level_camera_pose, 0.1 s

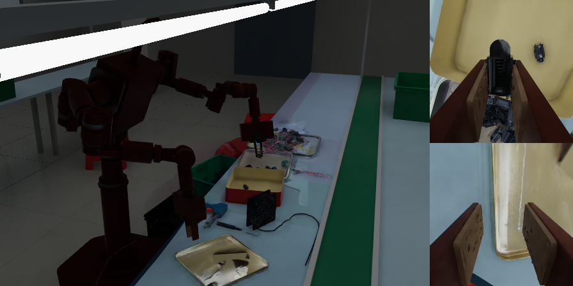R -75 808 1305, 10 98 -16, 55 -19 -81, 27. L 194 712 1809, 11 95 -29, -99 8 -9, 14. Camera 861, 0 34 94, 100 0 0
R481702576510598484555481419027 L548678702511595471401508491014

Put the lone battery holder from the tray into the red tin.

R481702576510598484556481419027 L549701699513595471401511493000
